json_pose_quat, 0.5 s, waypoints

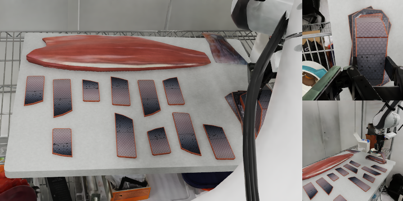R 620 -290 117, 0 -3 -100, 4 100 -3, 48. Camera -126 180 744, 74 -18 -64, -13 -98 13
{"arm": {"position": [0.620, -0.290, 0.117], "rotation": [0.001, 0.018, 1.000, -0.017], "gripper": 0.048}}

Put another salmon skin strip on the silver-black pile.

{"arm": {"position": [0.650, -0.288, 0.075], "rotation": [-0.001, 0.016, 1.000, -0.002], "gripper": 0.007}}
